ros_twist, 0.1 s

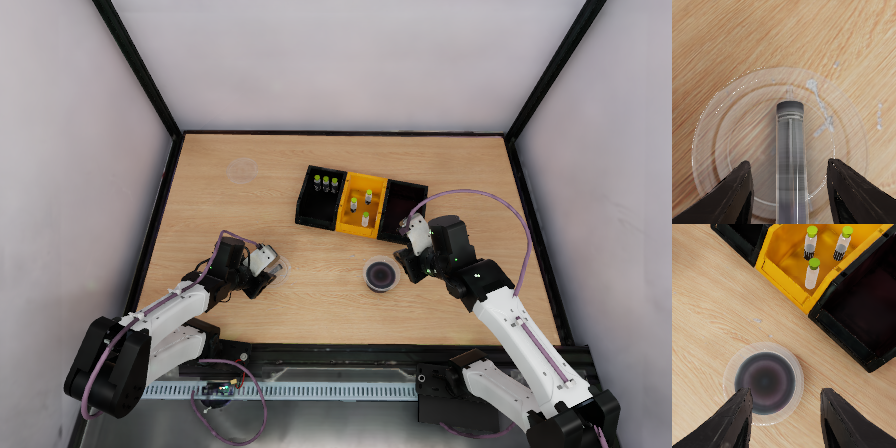R 247 -140 194, 50 45 -74, 65 -76 -1, 37. L 218 201 32, 47 -41 -78, -65 -76 1, 37. Camera -133 -22 968, 49 5 -87, 11 -99 0

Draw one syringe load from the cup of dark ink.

right_twist: {linear: {x: 0.000, y: 0.000, z: 0.000}, angular: {x: 0.00, y: 0.00, z: 0.00}}
right_gripper: {position: 0.036}
left_twist: {linear: {x: 0.000, y: 0.000, z: 0.000}, angular: {x: 0.00, y: 0.00, z: 0.00}}
left_gripper: {position: 0.038}
